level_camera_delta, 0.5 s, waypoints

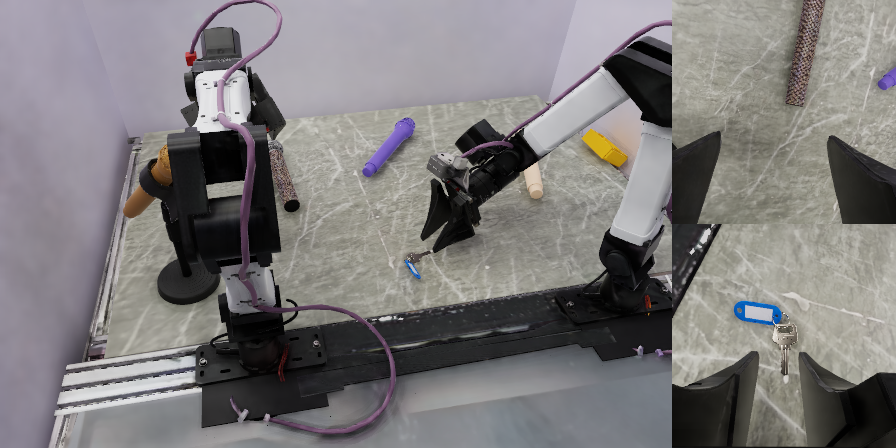R 174 644 709, -80 41 -44, -48 2 88, 34. L -161 485 784, -11 69 72, 86 -30 42, 87. Camera 687, 0 65 76, 100 1 0

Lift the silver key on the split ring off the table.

R500519501501505498499 L500500500
